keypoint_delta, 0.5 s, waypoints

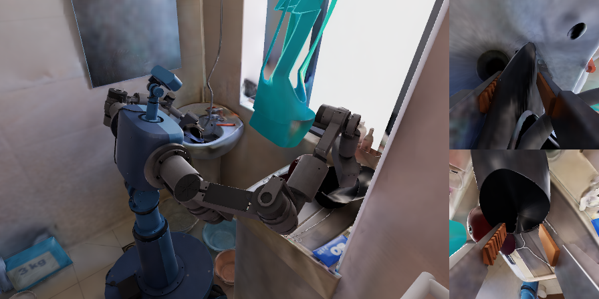R 396 603 709, 23 91 35, -2 36 -93, 38. L -159 930 1575, 79 60 -16, 58 -80 -11, 35. Camera 1640, 0 56 83, 100 0 0

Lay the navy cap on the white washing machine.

R500500500500501496500498504 L494469493480527507520470492
